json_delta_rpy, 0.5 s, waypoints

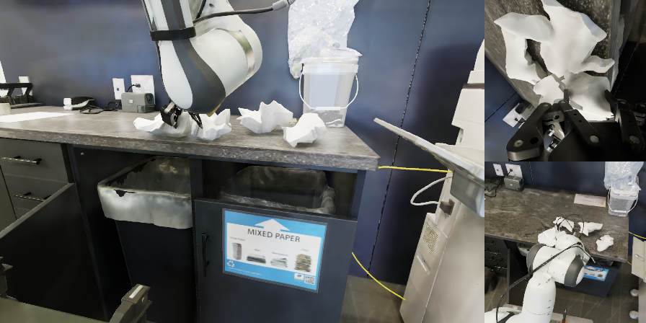R 624 62 64, 59 43 -68, -80 24 -55, 55. Camera 35 -250 151, 93 21 -31, 23 -97 2

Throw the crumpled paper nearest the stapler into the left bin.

{"arm": {"position": {"x": 5.1, "y": 3.0, "z": -4.4}, "rotation": {"roll": -0.6, "pitch": 0.3, "yaw": -0.1}, "grip": 0.00}}
